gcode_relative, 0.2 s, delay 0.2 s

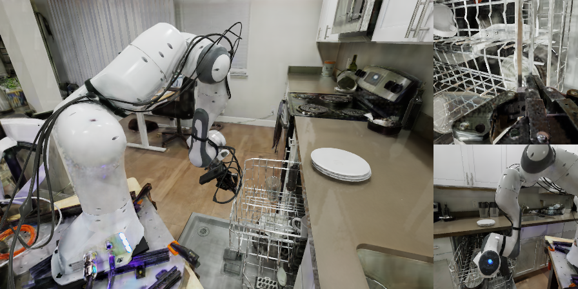R 527 105 -199, 38 -48 -79, -48 63 -61, 0. Camera -16 -501 451, 52 73 -44, 81 -58 0

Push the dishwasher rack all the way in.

G91 G1 X16.5 Y-20.3 Z0.0 A0.1 B0.1 C-0.2 S0.1
